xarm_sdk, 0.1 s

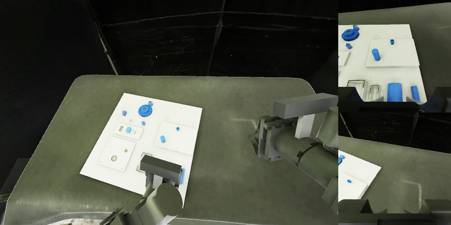R 332 -248 160, 78 12 -62, 16 -99 1, 30. L 256 8 37, 77 -23 -60, -29 -96 0, 46. Camera 189 -28 543, 51 5 -86, 1 -100 -5
right.set_servo_cartesian([332.3, -248.5, 159.5, 179.3, -51.7, 9.7])
right.set_gripper_position(348)
left.set_servo_cartesian([255.8, 7.6, 36.9, 179.8, -53.2, -16.5])
left.set_gripper_position(527)

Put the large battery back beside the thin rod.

right.set_servo_cartesian([332.3, -248.5, 159.5, 179.4, -51.6, 9.5])
right.set_gripper_position(345)
left.set_servo_cartesian([256.8, 7.4, 42.0, 179.6, -53.6, -16.5])
left.set_gripper_position(554)
